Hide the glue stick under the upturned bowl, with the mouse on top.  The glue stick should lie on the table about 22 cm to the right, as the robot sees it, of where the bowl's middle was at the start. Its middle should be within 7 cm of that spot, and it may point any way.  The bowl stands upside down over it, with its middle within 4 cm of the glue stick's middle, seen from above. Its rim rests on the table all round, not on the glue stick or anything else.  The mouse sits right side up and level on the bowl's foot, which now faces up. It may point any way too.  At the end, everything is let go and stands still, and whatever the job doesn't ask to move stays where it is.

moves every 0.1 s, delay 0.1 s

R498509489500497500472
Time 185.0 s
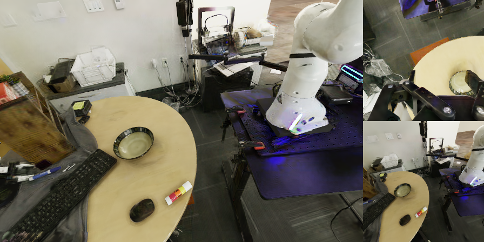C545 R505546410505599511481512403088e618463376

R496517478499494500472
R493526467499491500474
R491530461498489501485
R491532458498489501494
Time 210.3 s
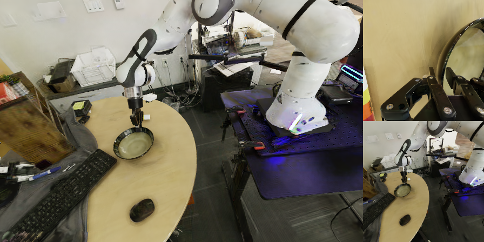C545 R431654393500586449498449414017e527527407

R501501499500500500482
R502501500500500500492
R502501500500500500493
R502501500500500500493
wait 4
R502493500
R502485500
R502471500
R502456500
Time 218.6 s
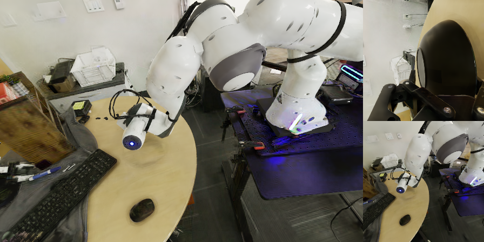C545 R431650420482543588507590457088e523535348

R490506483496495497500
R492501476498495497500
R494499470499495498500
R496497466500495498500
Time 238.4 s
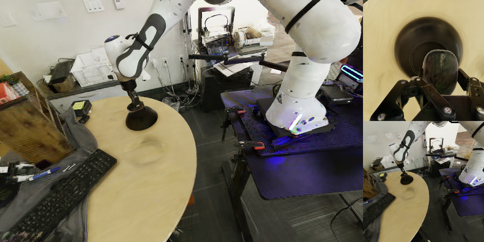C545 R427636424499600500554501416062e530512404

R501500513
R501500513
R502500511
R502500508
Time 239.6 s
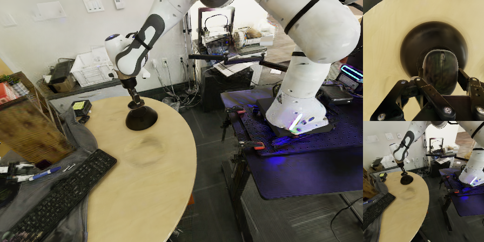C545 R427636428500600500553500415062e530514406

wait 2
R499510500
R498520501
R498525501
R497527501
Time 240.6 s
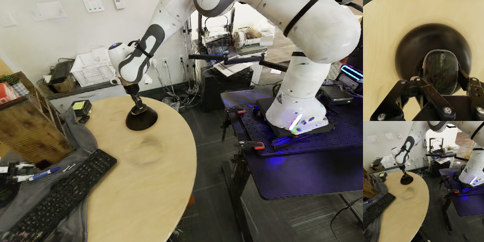C545 R428646428503600499553498415062e528520406

R493501502
R494501502
R495501501502500502526
R495501501501500502526
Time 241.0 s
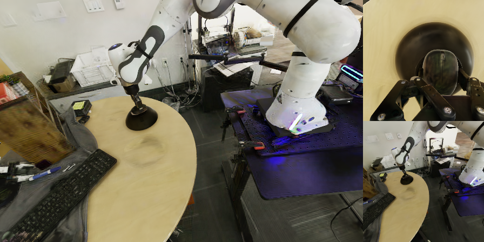C545 R428646428502600499553498415062e528521406

R496500501501500501526
R497500501501500501520
R499496501501500501511
R500493501
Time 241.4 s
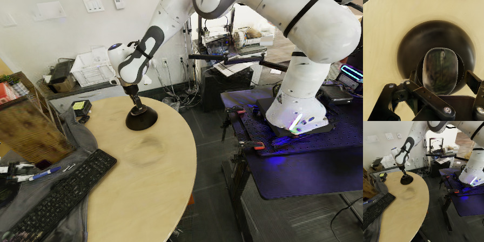C545 R426645428501600500553499415088e528521406

R501476500
R502459500
R504438499
R508424497
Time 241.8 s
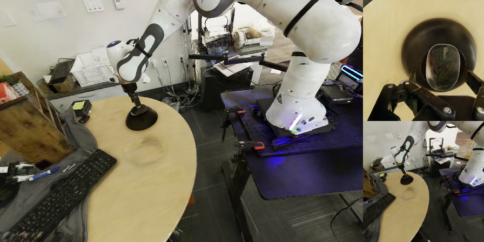C545 R424641430499600501553502415088e528519405

R513439494499500497500
R517461492498500496500
R519483492498500496500
R519497492498500496500
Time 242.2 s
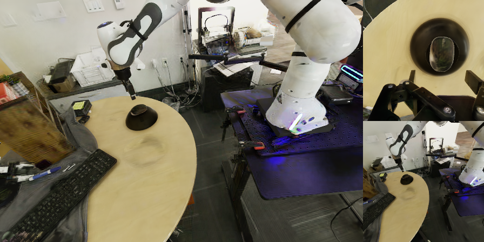C545 R422624430498600502553503415088e531511404

R517501493498500497500
R515499494498500497500
R512496495
R509494497
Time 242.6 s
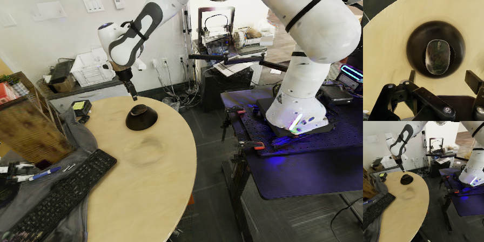C545 R425625429500600501553501415088e532509404

R506494498
R503496499
hold
hold
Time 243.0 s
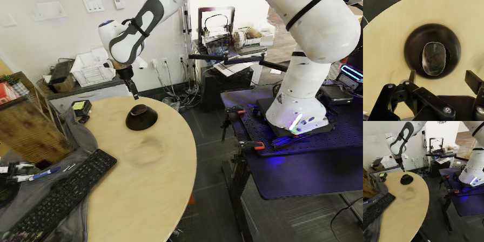C545 R427623429501600500553500415088e533507404

R498502500
R498502500
R497502501
R497502501
R497502501
R497502501
R497502501
R497502501
R497502501
R497502501
R497502501
R497501501
R498501501
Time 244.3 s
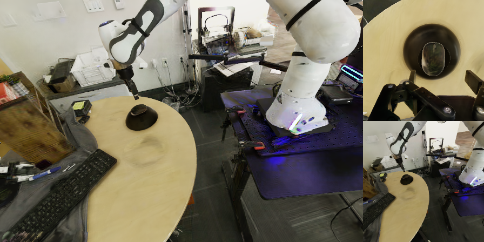C545 R427623429501600500553500415088e533507404

hold
hold
hold
hold
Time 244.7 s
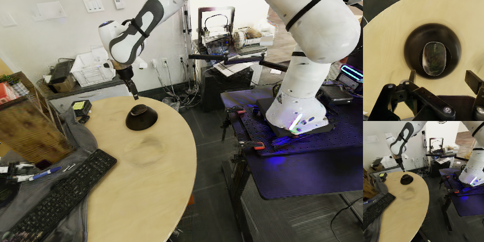C545 R427624429501600500553500415088e532508404

hold
hold
hold
hold
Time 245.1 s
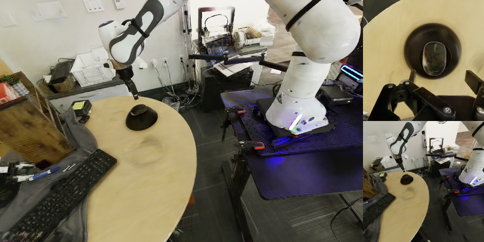C545 R427624429501600500553500415088e532508405

hold
hold
hold
hold
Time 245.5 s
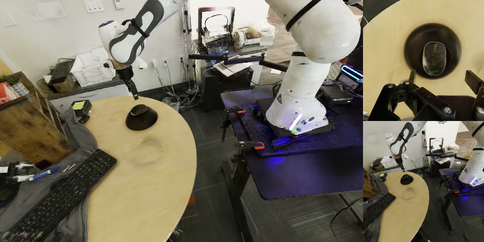C545 R427624429501600500553500415088e532508405

hold
hold
hold
hold
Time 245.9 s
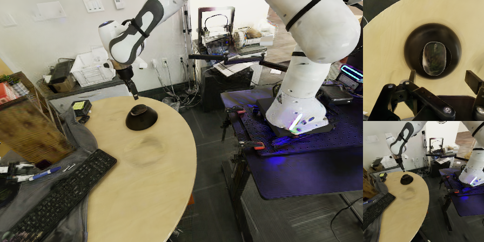C545 R427624429501600500553500415088e532508405

done
